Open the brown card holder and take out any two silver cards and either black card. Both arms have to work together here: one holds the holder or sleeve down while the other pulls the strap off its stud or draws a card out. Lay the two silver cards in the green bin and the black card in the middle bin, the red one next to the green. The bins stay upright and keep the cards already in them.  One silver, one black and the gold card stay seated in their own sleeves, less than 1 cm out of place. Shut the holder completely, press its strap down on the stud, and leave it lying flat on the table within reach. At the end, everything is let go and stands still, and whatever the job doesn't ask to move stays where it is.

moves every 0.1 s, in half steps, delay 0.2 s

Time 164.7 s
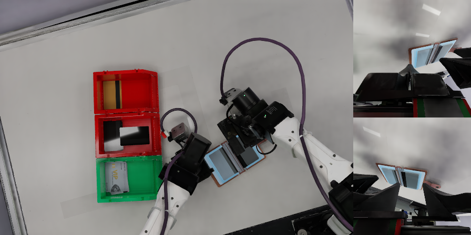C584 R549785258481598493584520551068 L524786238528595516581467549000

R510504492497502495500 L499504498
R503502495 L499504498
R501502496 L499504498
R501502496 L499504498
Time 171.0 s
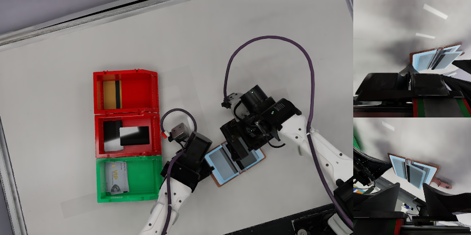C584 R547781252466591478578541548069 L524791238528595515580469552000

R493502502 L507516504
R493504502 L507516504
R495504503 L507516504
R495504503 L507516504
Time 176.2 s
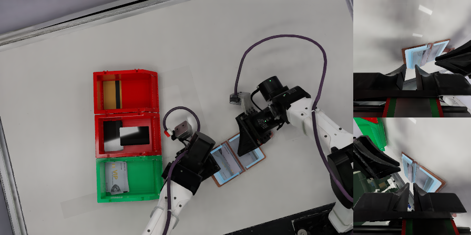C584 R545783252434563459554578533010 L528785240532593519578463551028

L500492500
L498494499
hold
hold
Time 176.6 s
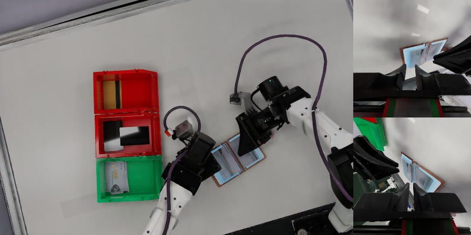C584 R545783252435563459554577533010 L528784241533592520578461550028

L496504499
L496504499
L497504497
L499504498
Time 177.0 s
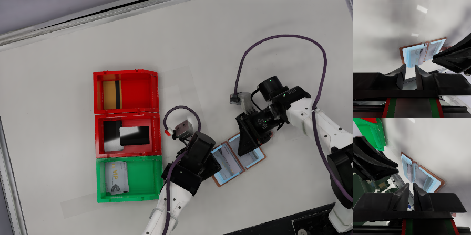C584 R545783252435563459554577533010 L528783241533592520577461550028

L498504499
L499504498
L498504499
R498498501 L498504499
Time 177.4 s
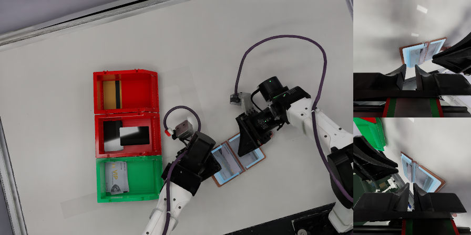C584 R545784251435563458555577532010 L528783241533592520577461550028

L499510498
L499516498499500504500
R498496501 L499524496
L501530496497502505500
L501536496
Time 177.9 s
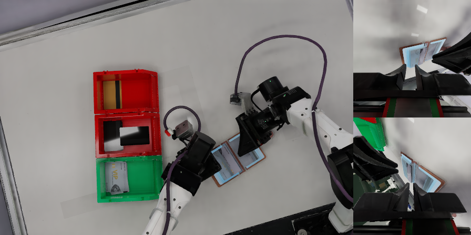C584 R545784251434563459554577532010 L528783241533592520577461550028

L501542496
L501546498
L501546498
L501542498
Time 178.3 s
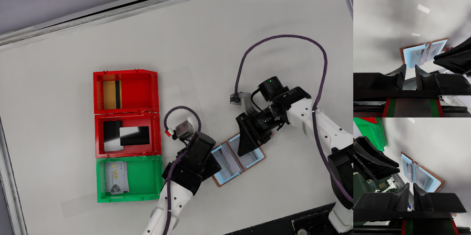C584 R545783251434563459554577533010 L528785240533593519578462550028

L499544496
L498548493
L496548491
L495546488
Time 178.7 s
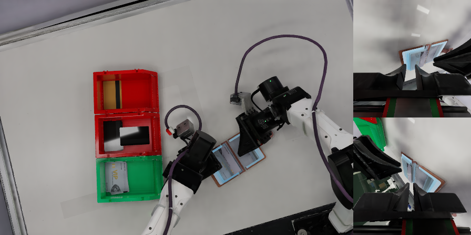C584 R545783251434563459554577533010 L529786242533592520578461550028

L493540486
L495536486
L493536486
L495532488
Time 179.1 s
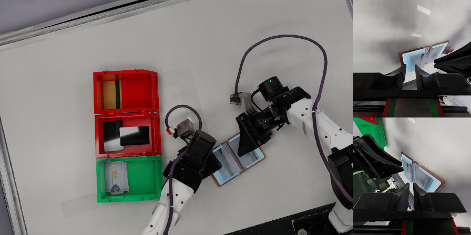C584 R545783251434563459554577533010 L529788242534592520578461550028

L494528490
L495528488
L495528488
L495528488
L495526488
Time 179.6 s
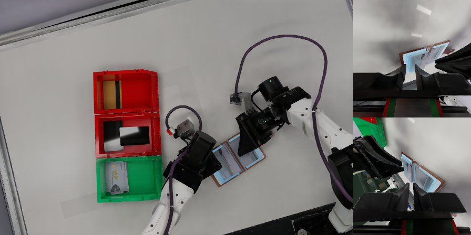C584 R545783251434563459554577533010 L529789242534592520578461549028

L495526488
L495526488
L495526488
L495526488
L495526488
R495504497 L495526488
R491508494 L495526488
R488512492 L495526488
R484516490499498502500 L495526488
R487516486 L495526488
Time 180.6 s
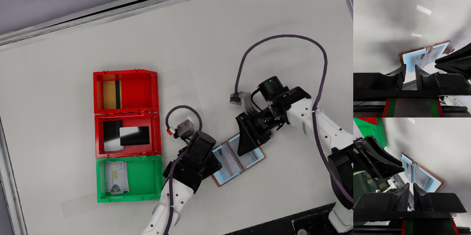C584 R544783252434563460554578532010 L529789242534592520578460549028

R488520482 L495526488
R491522481 L495526488
R491524481 L495526488
R494520484 L495526488
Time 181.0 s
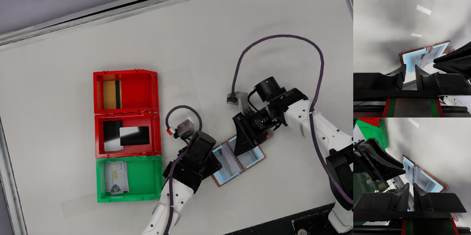C584 R542784252433563460553578534010 L529789242534592520578460549028

R497518487 L495526488
R501518488 L495526488
R501518488 L495526488
R501516488 L495526488
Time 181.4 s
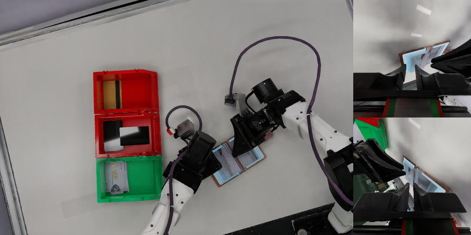C584 R541784251433563460553578534010 L529789242534592520578460549028

R504516486 L495526488
R503516488 L495526488
R503512490 L495526488
R501510496 L495526488
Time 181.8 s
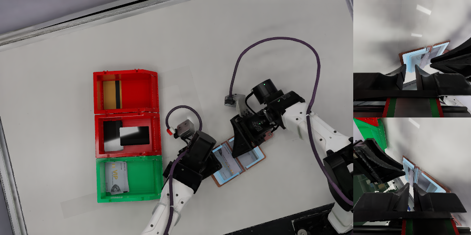C584 R541785250433563460553578533010 L529789242534592520578460549028

R501508498 L495526488
R501506498 L495526488
L495526488
L495526488
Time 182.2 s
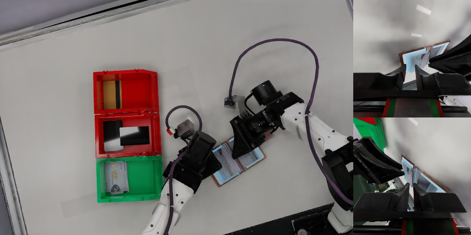C584 R541786249434563459553578533010 L529789242534592520578460549028

L495526488
L495526488
R499502498 L495526488
R497504497 L495526488
R497508497 L493528488497500505500
R494508498 L495526488
R496506501 L495526488497500505500
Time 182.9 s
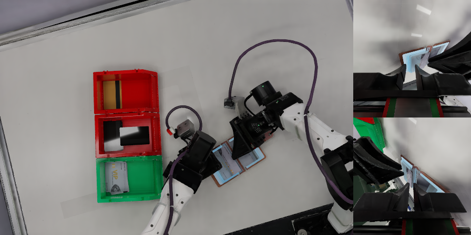C584 R541787249434563459553578533010 L529789242534592520578460549028

R498504501 L495526488497500505500
L493526488497500505500
L493526488497500505500
L493526488497500505500
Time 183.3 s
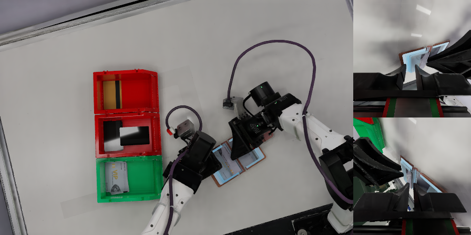C584 R541787249434563459553578533010 L529789242534592521578460549028

L493526488495500505500
L493526488495500505500
L493526488494500507500
L493526488494500507500
L493526488494500507500
L493526488494500507500
L493526488495500505500
L493526488495500505500
R499500498 L493526488494500507500
R497500497 L493526488494500507500
R497500497 L493526488494500507500
L493526488494500507500
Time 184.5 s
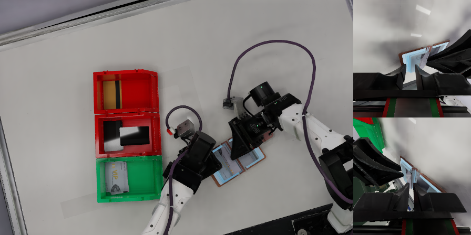C584 R541788249434563459553578532010 L529789242535591521577460549028

L493526488494500507500
L493526488494500507500
L493526488494500507500
L493526488494500507500
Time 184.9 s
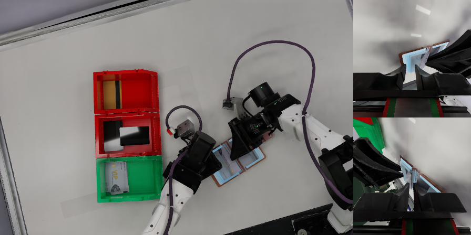C584 R540788249434563459554578532010 L529789242535591521577460549028

L493526488494500507500
L493526488494500507500
L493526488494500507500
L493526488494500507500
L493526488494500507500
L493526488494500507500
L493526488494500507500
R501498502 L493526488494500507500
R503498503 L493526488494500507500
L493526488494500507500
R501498502 L493526488494500507500
R501498502502500501495 L493526488494500507500
R501498502502500501495 L493526488494500507500
R501498502502500501495 L493526488494500507500
R501496502 L493526488494500507500
R502496501 L493526488494500507500
R500496500 L493526488494500507500
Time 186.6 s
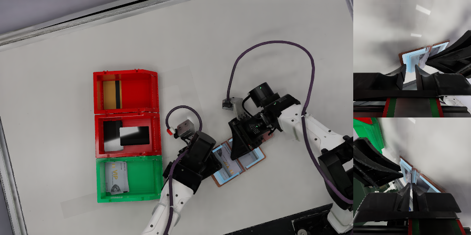C584 R540788249434563459554578533004 L530789242535591521577460549028

R500496500500498500504 L493526488494500507500
L493526488494500507500
L493526488494500507500
L493526488494500507500
L493526488494500507500
L493526488494500507500
L493526488494500507500
L493526488494500507500
L493526488494500507500
L491526487494500507500
L491526487494500507500
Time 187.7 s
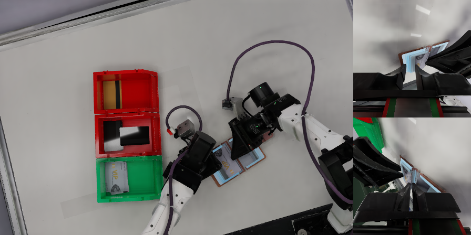C584 R540788249434563459553578533003 L530789242535591521577459549028

L491526487494500507500
L491526487494500507500
L491526487494500507500
L491526487494500507500
L491526487494500507500
L491526487494500507500
L491526487494500507500
L491526487494500507500
R503500503 L491526487494500507506
R507500506 L491526487494500507506
R511500507 L491526487494500507505
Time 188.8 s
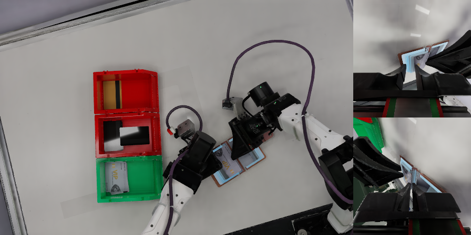C584 R541788249435563458554577534003 L530789242535591521577459548030

R512500508 L491526487494500507500
R514502508 L489526487494500507500
R518502511 L489526487494498509500
R514504510 L485526486494498509500
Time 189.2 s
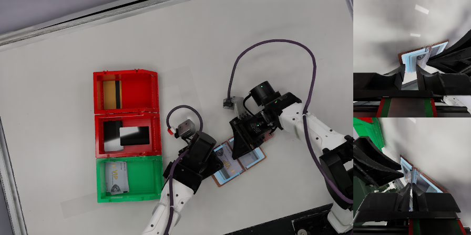C584 R541787249435563458554578533003 L530789242536591521577458548034

R510506509 L484526483491498510500
R509506506 L480528482491498510500
R505510505502500501504 L480526482491498510500
R503510505 L480526482491498510500
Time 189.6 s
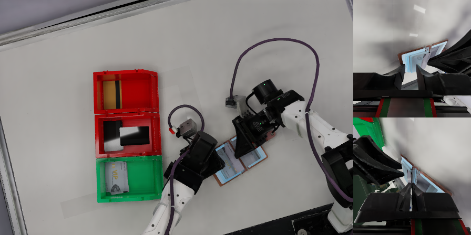C584 R543786250435563458554578532001 L531788242537590522577457547034

R503510505 L480526482491498510500
R503510505 L480526482491498510500
R503510505 L480526482491498510500
R501510504 L480526482491498510500
R501510504 L480526482491498510500
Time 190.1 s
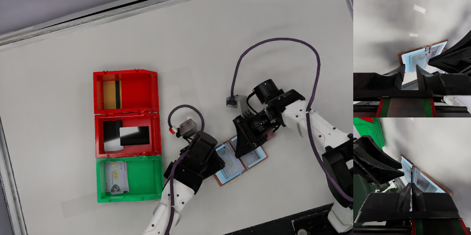C584 R543786250434562458554578532000 L531789242537590522577457547034

R501510502 L480526482491498510500
R501508504 L480526482491498510500
R501508504 L480526482491498510500
R501508504 L480526482491498510500
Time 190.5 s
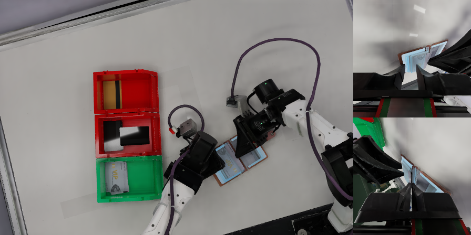C584 R543786250434562457553579531000 L531789242537590522577457547034

R501508502 L480526482491498510500
R501506502 L480526482491498510500
R501506502 L480526482491498510500
R504502499 L480526482491498510500
R503500495 L480526482491498510500
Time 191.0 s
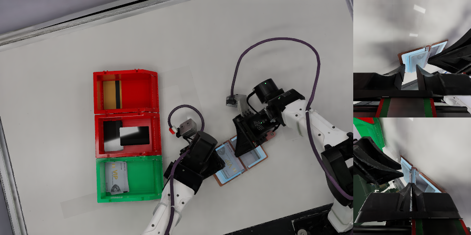C584 R543787251434562458553578533000 L531789242537590522577457547034

R503500495 L480526482491498510500
R503498495 L480526482491498510500
R502498494 L480526482491498510500
R502498494 L480526482491498510500
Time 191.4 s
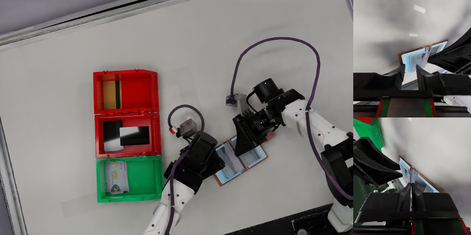C584 R543788251434563459553578534000 L531789242537590522577457547034

R503494495498500499490 L480526482491498510500
R505490495 L480526482491498510500
R503488495498502499514 L480526482491498510500
R503488497498502499507 L480526482491498510500
R501488498500502500509 L480526482491498510500
R501488498 L480526482491498510500
R497490495 L480526482491498510500
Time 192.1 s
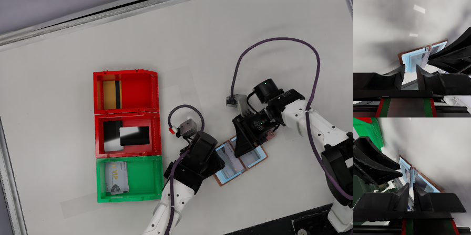C584 R543788251434563458553578533008 L531789242537590522577457547034

R495494495 L480526482491498510500
R492496492 L480526482491498510500
R489498493 L480526482491498510500
R491498495 L480526482491498510500
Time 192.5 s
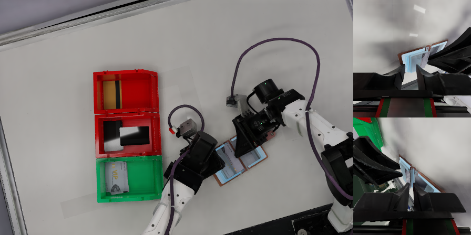C584 R543788250435563458554578533010 L531789242537590522577457547034

R490496497 L480526482491498510500
R492494498 L480526482491498510500
R492492498 L480526482491498510500
R492492498 L480526482491498510500
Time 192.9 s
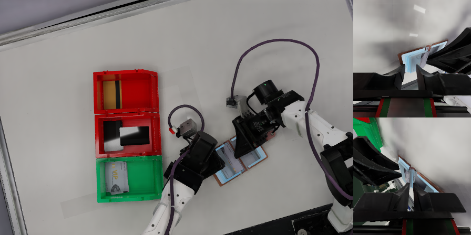C584 R543789250434563458554578533010 L531789242537590522577457547034

R492492498 L480526482491498510500
R494492498 L480526482491498510500
R494490498 L480526482491498510500
R496490501 L480526482491498510500
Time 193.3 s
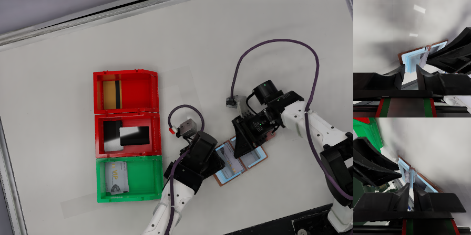C584 R543789250434563459554578532010 L531789242537590522577457547034

R499492504 L480526482491498510500
R499496504 L480526482491498510500
L480526482491498510500
L480526482491498510500
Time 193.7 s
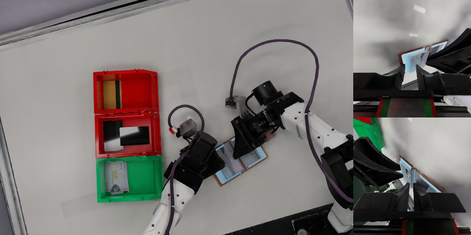C584 R542788250434563459554578533010 L531789242537590522577457547034

L480526482491498510500
R500500500 L480526482491498510500
R499500498 L480526482491498510500
R497500497 L480526482491498510500
R495500495 L480526482491498510500
R496500493 L480526482491498510500
R496498493 L480526482491498510500
R497498495 L480526482491498510500
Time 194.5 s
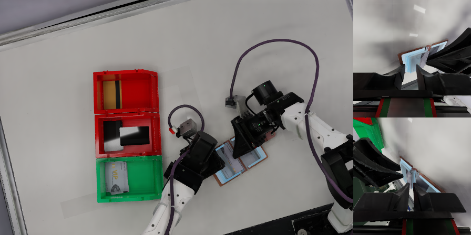C584 R542788250434563460554578533010 L531789242537590522577457547034

R499498496 L480526482491498510500
R499498496 L480526482491498510500
R499498496 L480526482491498510500
L480526482491498510500
L480526482491498510500
L480526482491498510500
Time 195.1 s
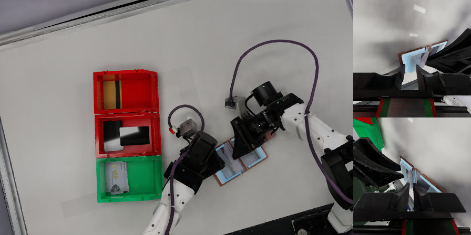C584 R542788249434563460554577533010 L531789242537590522577457547034

L480526482491498510500
L480526482491498510500
L480526482491498510500
L480526482491498510500
R498500499500498500495 L480526482491498510500
R498500499500498500495 L480526482491498510500
R500500500500498500493 L480526482491498510500
